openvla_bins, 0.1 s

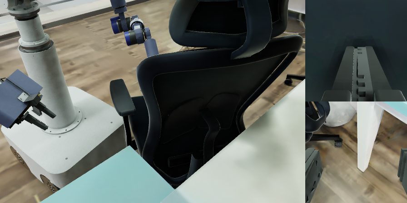R -301 54 681, 70 61 37, -15 63 -76, 41. L 44 5 868, 22 95 -23, -96 17 -21, 0. Camera 1353, 0 -77 -64

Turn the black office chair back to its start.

128 128 128 128 128 128 128 132 129 127 128 126 127 0
